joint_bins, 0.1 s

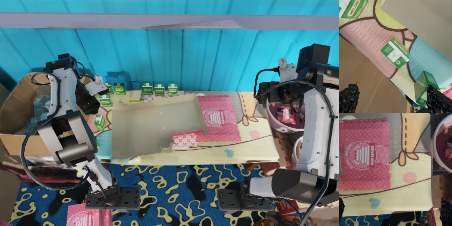R joints -14 77 99 -84 -5 -11, 277 -310 318, 47 -1 -88, -3 -100 0, 94. L joints 21 98 93 -77 5 67, 320 369 184, 14 -3 -99, -73 -68 -9, 67. Camera -147 49 854, 55 -1 -83, 1 -100 1

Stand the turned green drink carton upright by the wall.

128 128 128 128 128 128 255 128 125 123 133 129 115 184
